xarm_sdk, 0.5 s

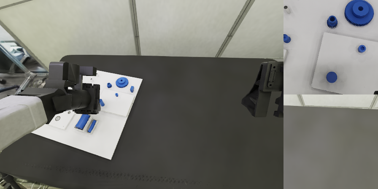R 338 -246 238, 76 1 -65, 2 -100 0, 73. L 406 227 70, 58 -3 -82, -6 -100 0, 33. Camera 161 7 526, 57 8 -82, 4 -100 -6
right.set_servo_cartesian([337.6, -246.5, 237.5, 179.8, -49.4, 1.0])
right.set_gripper_position(844)
left.set_servo_cartesian([406.2, 227.1, 69.9, -179.9, -35.2, -3.3])
left.set_gripper_position(379)

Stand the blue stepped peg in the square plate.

right.set_servo_cartesian([337.5, -246.5, 237.5, 179.8, -49.3, 1.0])
left.set_servo_cartesian([439.9, 225.2, 59.0, -180.3, -34.6, -3.4])
